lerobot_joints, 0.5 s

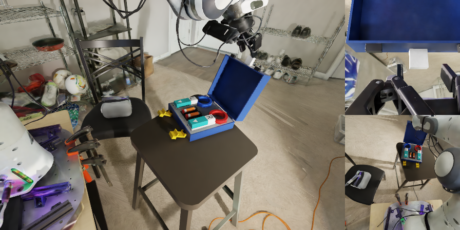R joints -15 30 11 -93 -14 157 13, 817 -83 218, 57 -9 -82, 13 99 -1, 56. Camera 223 -494 441, 41 65 -64, 86 -52 3
{"j1.pos": -15.2, "j2.pos": 30.2, "j3.pos": 10.7, "j4.pos": -93.1, "j5.pos": -14.3, "j6.pos": 157.2, "j7.pos": 12.6, "grip.pos": 64}

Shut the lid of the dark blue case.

{"j1.pos": -15.2, "j2.pos": 30.8, "j3.pos": 10.7, "j4.pos": -92.3, "j5.pos": -15.1, "j6.pos": 156.7, "j7.pos": 13.9, "grip.pos": 64}
